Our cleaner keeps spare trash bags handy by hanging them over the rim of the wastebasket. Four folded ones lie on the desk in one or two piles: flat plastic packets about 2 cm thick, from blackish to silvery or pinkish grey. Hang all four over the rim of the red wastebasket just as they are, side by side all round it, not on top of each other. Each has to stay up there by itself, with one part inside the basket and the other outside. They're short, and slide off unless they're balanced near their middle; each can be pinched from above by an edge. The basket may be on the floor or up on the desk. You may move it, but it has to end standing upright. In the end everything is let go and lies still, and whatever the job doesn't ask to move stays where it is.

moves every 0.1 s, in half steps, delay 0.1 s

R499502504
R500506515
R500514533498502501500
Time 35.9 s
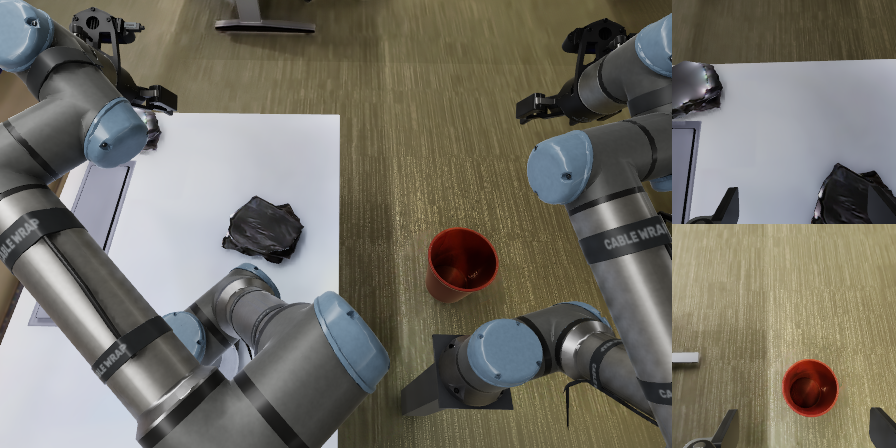C561 R601642384503588547600499495087 L418640389502587549600500496087

R500524556496504501500
R502538581494506500500
R506552605491508502500
R512572627489510501500
R519594648487510503500
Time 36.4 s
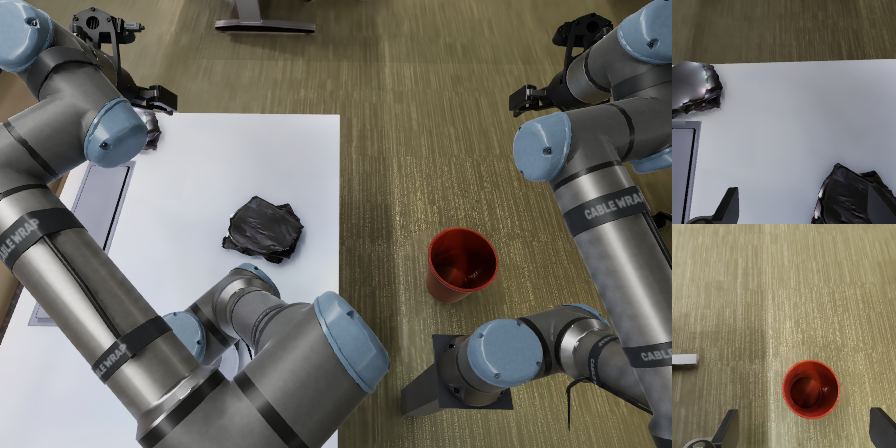C561 R601647393504590544600499492087 L418640389502587549600500496087

R530618663487512503500
R543644675484512504500
R558672683484514506500
R548642639488512505500
R561666638486512505500
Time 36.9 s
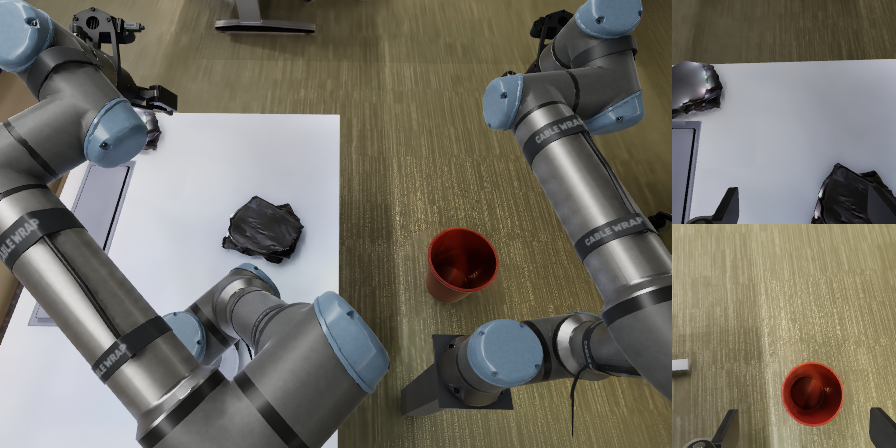C561 R606665417505593537599500486087 L418640389502587549600500496087

R576694636486514507500
R563660605488510505500
R579696610488512505500
R595732603486514507500
R580692581490512506500
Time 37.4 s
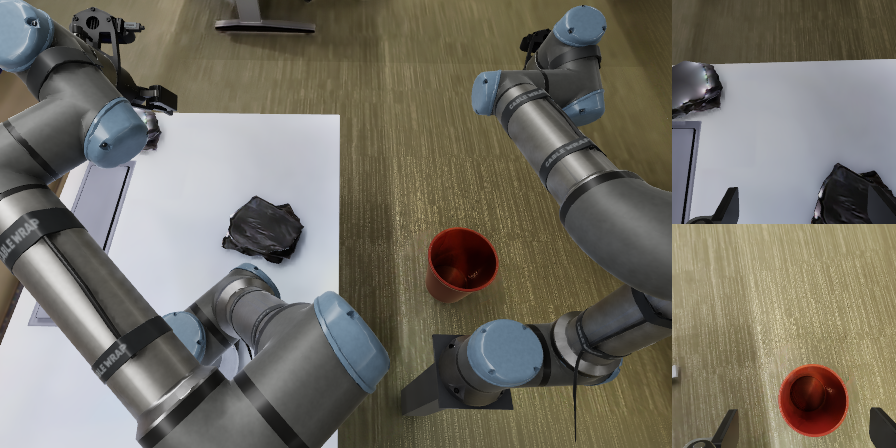C561 R615691436505595530598502480087 L418640389502587549600500496087

R596732575488514507500
R610766562487514509500
R590718544490512508500
R604758529487514509500
R578692516492510506500
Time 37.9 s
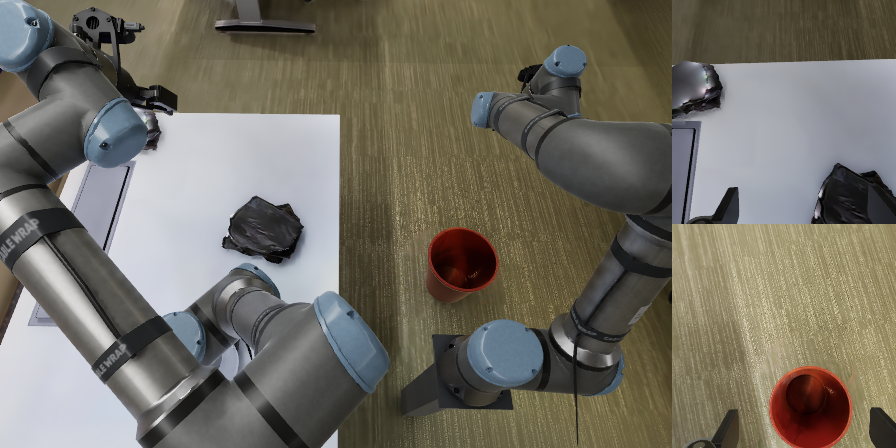C561 R630725447503597524596504473087 L418640389502587549600500496087

R593736502490512508500
R603778479489514510500
R584730479492512508500
R592766456489514510500
R566696461492510508500
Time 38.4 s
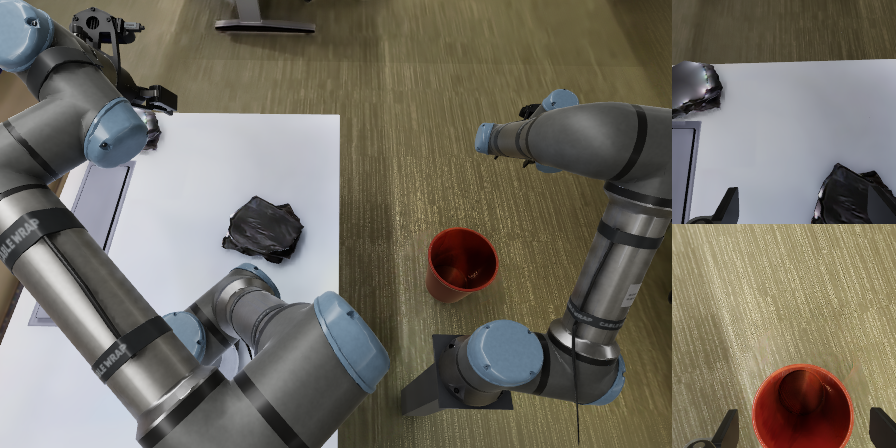C561 R643761447500598518594506466087 L418640389502587549600500496087

R572732438491512510500
R575762412491514512500
R560716423494510509500
R559740400493512511500
R554750380493512511500
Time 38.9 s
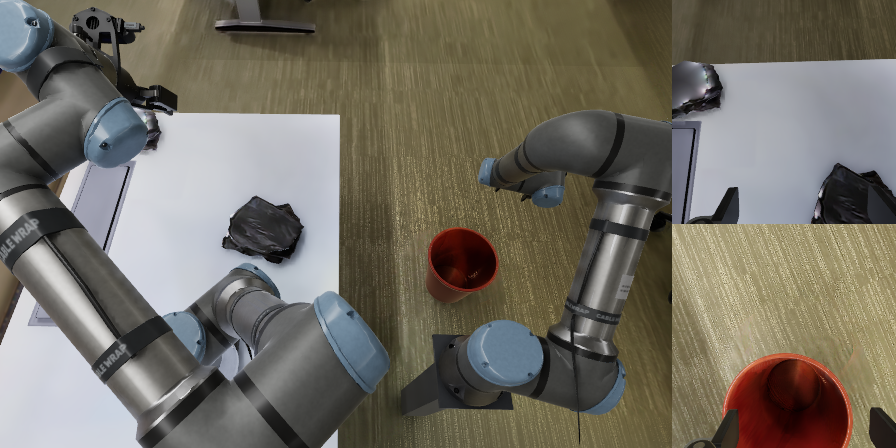C561 R654796438496599514591509460087 L418640389502587549600500496087

R541700399494510509500
R535712381494512509500
R526710368493512511500
R520716354493512511500
R512668381496510509500
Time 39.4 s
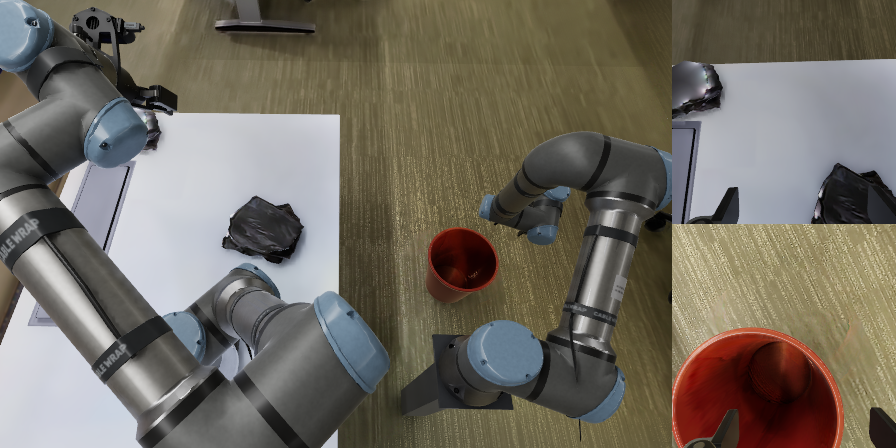C561 R660829421492599511588512454087 L418640389502587549600500496087

R506658382496510507500
R501642386496508507500
R497630392496508507500
R494612403497506505500
R495584424497506505500
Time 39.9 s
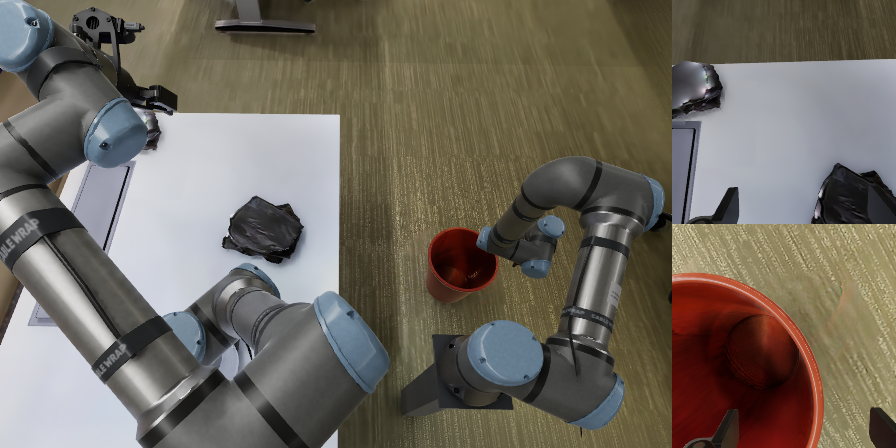C561 R662853403488599509585515450087 L418640389502587549600500496087

R495556449
R497532470
R498518485
R500508492
R499504496
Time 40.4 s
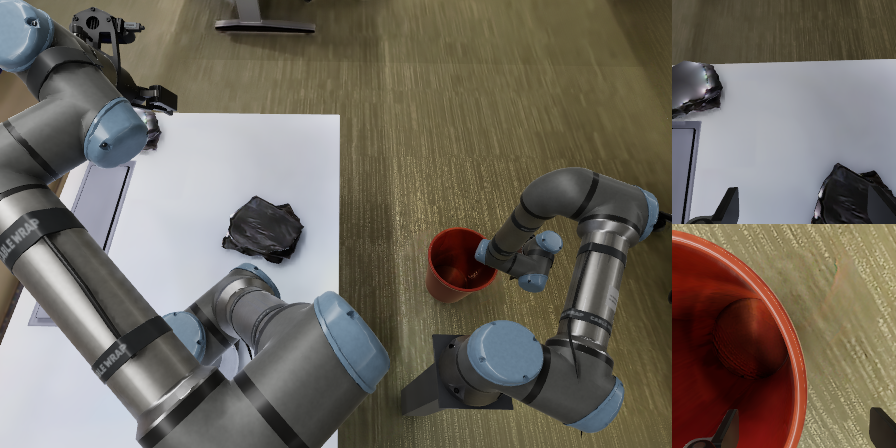C561 R661861396487599508584516448087 L418640389502587549600500496087

hold
hold
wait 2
R499512502500500500483
R501524504501498498483
R500534506502498499483
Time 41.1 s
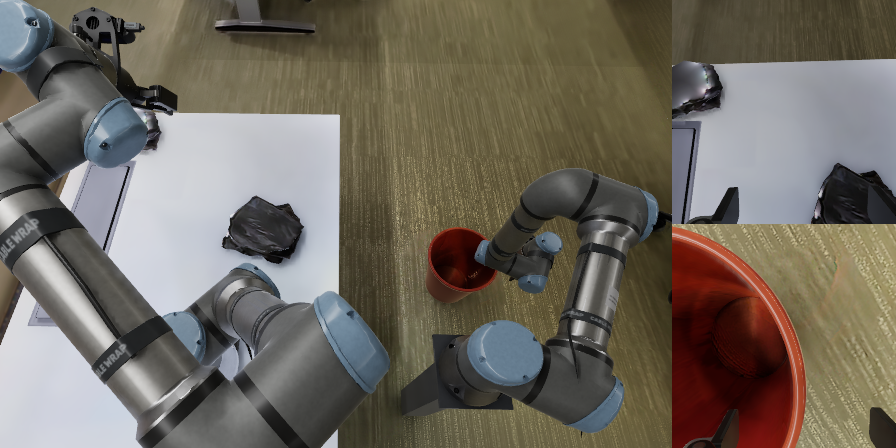C561 R661862395486599508584516448087 L418640389502587549600500496087

R502538507
R500540506
R500534506
R500532506500500500486
R498528506500500500486
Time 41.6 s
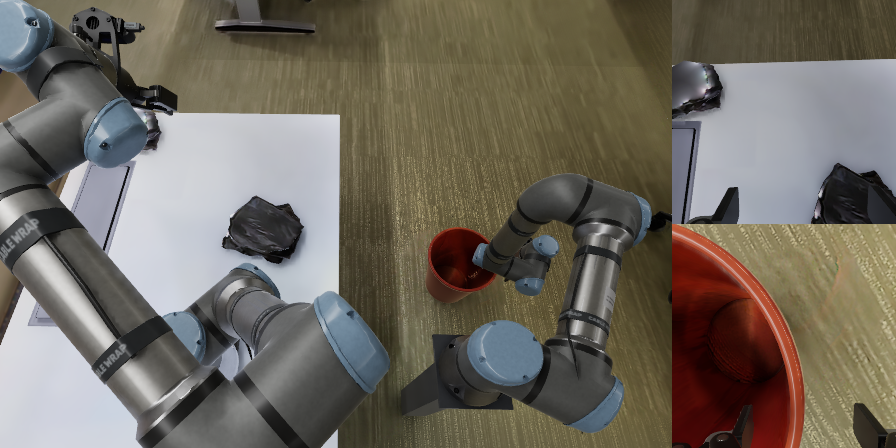C561 R661867396487599509584516448070 L418640389502587549600500496087

R498528506500500500486
R497526505
R497524505
R497522503
R497520503
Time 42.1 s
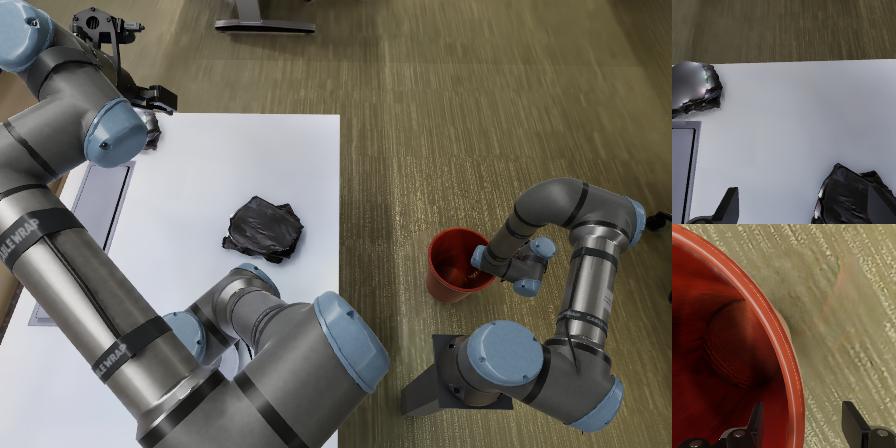C561 R661871396487599509584516448056 L418640389502587549600500496087

R497514503
R497514503500500500486
R497512503500500500486
R497512503500500500486
R497510503
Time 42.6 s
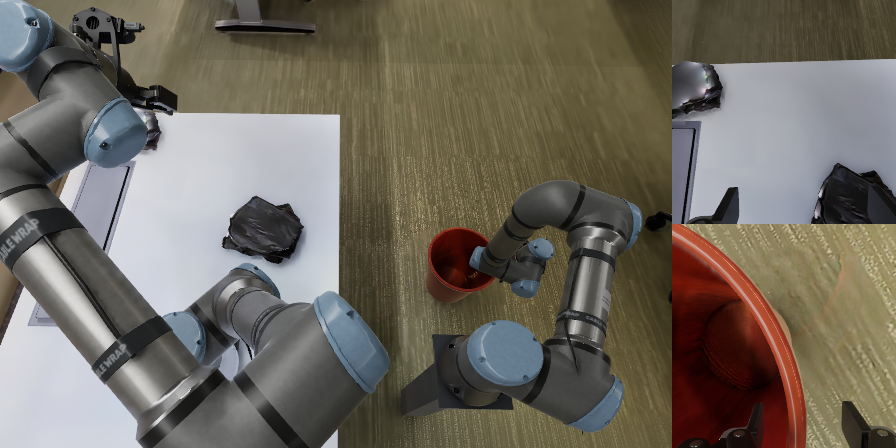C561 R661874397487599509584516448050 L418640389502587549600500496087

R497510503
R499510504
R499508504
R499508504
R498508501
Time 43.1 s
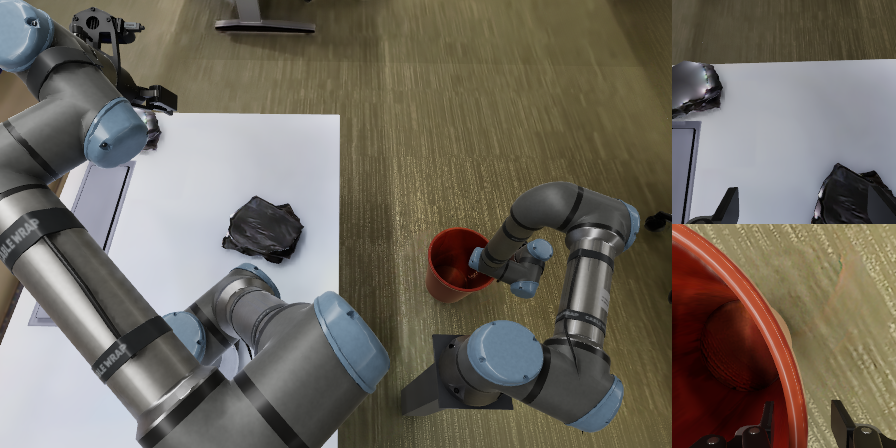C561 R661875397487599509584516448042 L418640389502587549600500496087

R498508501
R498508501
R497508503
R499508504
R499508504
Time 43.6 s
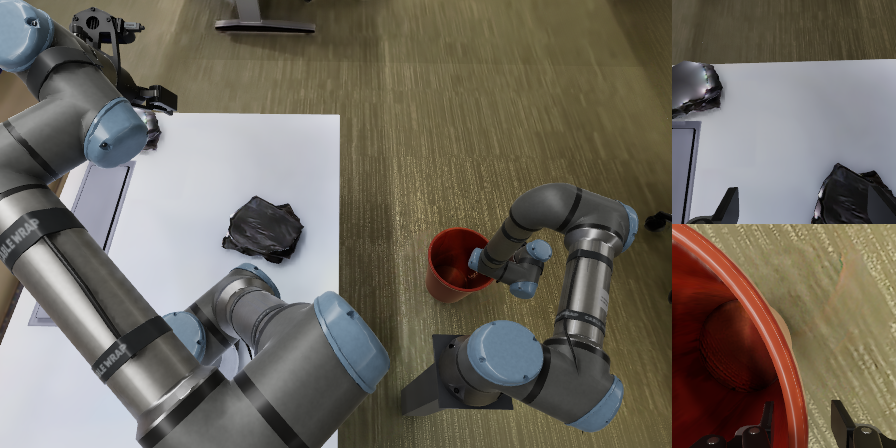C561 R660876397487599509584516448042 L418640389502587549600500496087

R499508504
R497506503
R498504501500498500460
R498502501500498500460
R499500502500500500460
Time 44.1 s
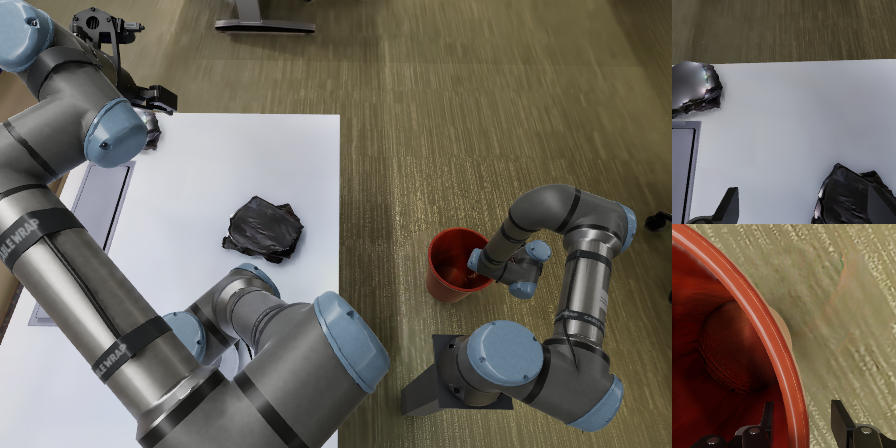C561 R660877397487599509584516448042 L418640389502587549600500496087

hold
R499500502500500500471
R499500502500500500486
R500500500500500500486
R500500500500500500486
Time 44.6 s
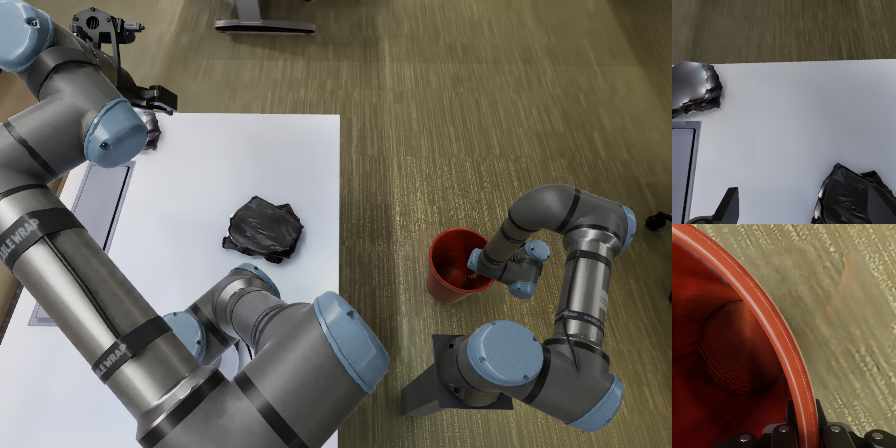C561 R660878397487599509584516448013 L418640389502587549600500496087

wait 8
R500476500
R500454500
R498430501
R498414508
R487392511
R476374514
R462354519
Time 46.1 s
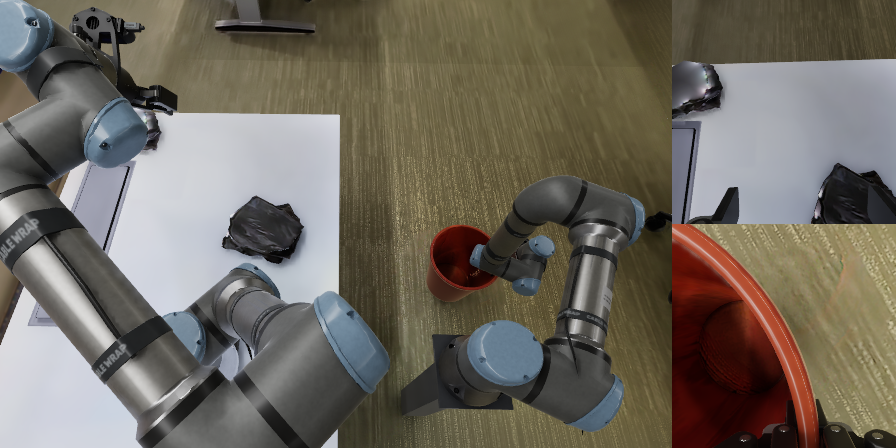C561 R659868397487599508584516448013 L418640389502587549600500496087

R448338524
R440328526
R451366520
R449364522
R447360521
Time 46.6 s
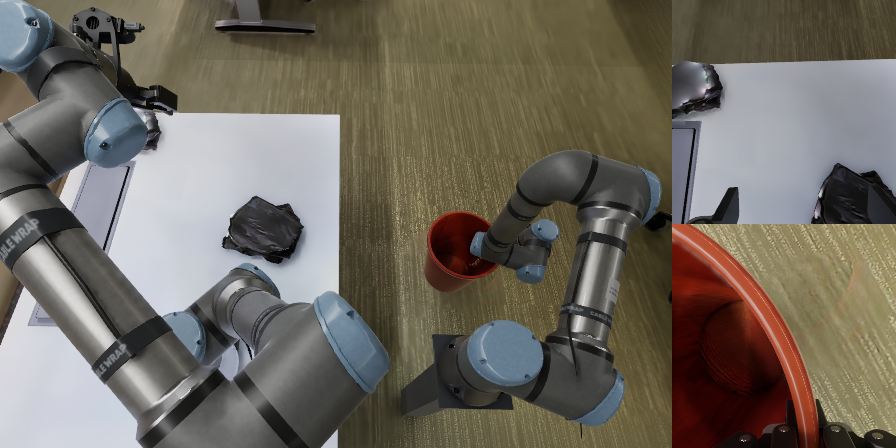C561 R652846400487599509584516448013 L418640389502587549600500496087

R442346524
R436332525
R449368520
R447364519
R445362521
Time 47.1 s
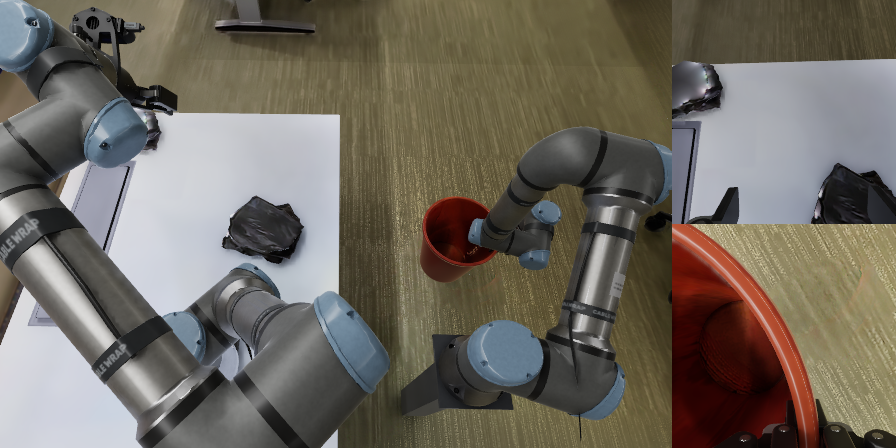C561 R644824403487599509584516448013 L418640389502587549600500496087

R440346524
R436334525
R449370520
R447366519
R445362519
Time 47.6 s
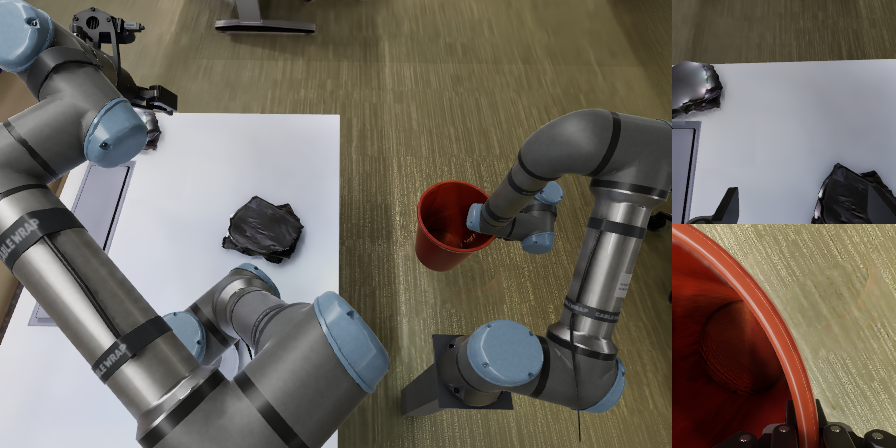C561 R635803406487599509584516448013 L418640389502587549600500496087

R439346521
R434334524
R448368517
R447366519
R445362519498500499490
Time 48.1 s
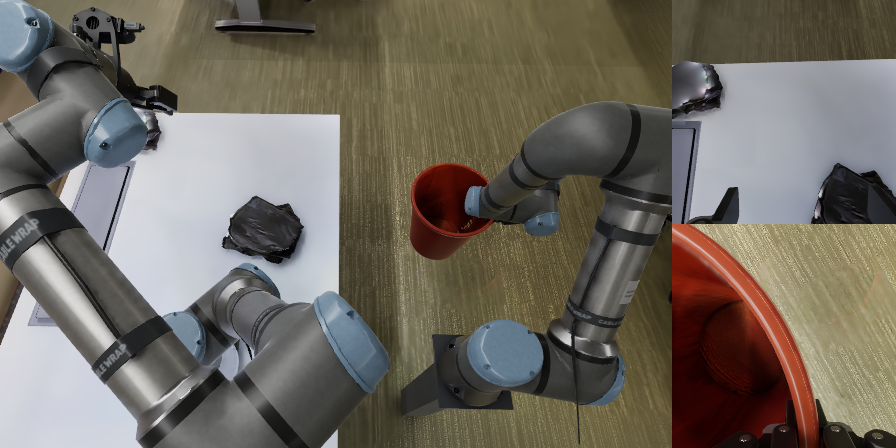C561 R627782409487599509584516448013 L418640389502587549600500496087

R439348521
R434334522
R448368517
R447364519
R445360521
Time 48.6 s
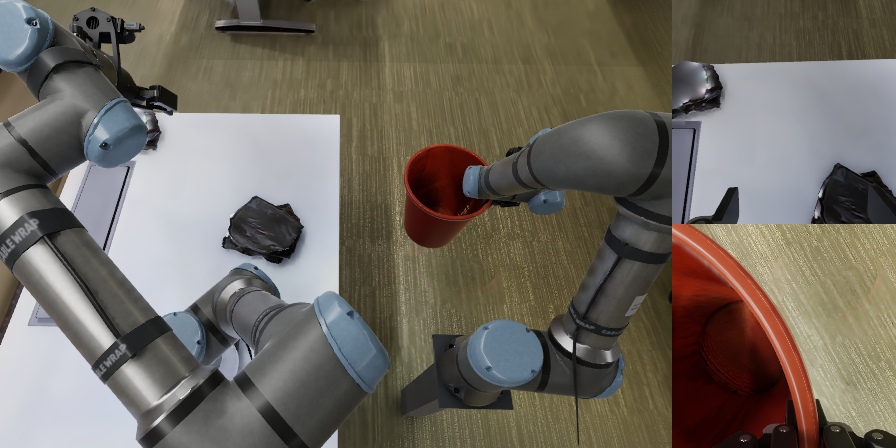C561 R618760412487599508584515448013 L418640389502587549600500496087

R440346524
R434332524
R447368519
R447364519
R445360519
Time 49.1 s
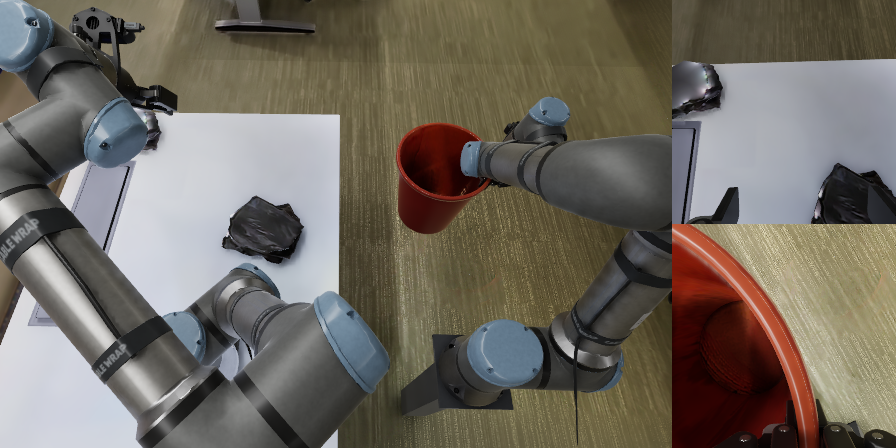C561 R610739415487599507584515448013 L418640389502587549600500496087

R439344521
R434332524
R448366517
R447362519
R445358519
